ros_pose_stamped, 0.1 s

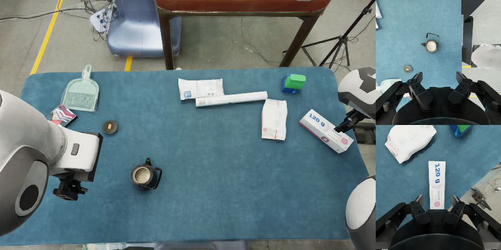R 560 -544 126, 0 0 -100, 72 -69 0, 71. L 325 245 303, -3 -1 -100, -100 3 3, 85. Camera 226 -13 864, 38 2 -92, 4 -100 -1
right_pose: {position: {x: 0.5601, y: -0.5443, z: 0.1265}, orientation: {x: 0.920, y: 0.392, z: 0.001, w: 0.002}}
right_gripper: {position: 0.0713}
left_pose: {position: {x: 0.3251, y: 0.2452, z: 0.3029}, orientation: {x: 0.697, y: -0.717, z: -0.007, w: 0.012}}
left_gripper: {position: 0.0849}

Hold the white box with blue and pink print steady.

right_pose: {position: {x: 0.5622, y: -0.5456, z: 0.1239}, orientation: {x: 0.920, y: 0.392, z: 0.002, w: 0.002}}
right_gripper: {position: 0.0710}
